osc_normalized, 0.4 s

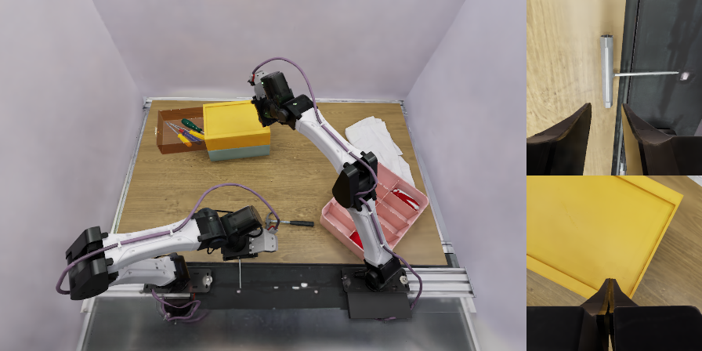R 503 51 195, 62 44 -65, 58 -82 0, 0. L 76 117 84, 2 -35 -94, -100 -4 -1, 29. Camera -156 50 961, 49 -1 -87, 0 -100 1

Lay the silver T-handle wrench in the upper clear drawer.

[-0.001, 0.000, -0.002, 0.000, 0.000, 0.000, 1.00, 0.023, -0.077, -0.171, 0.014, 0.002, -0.011, 0.16]
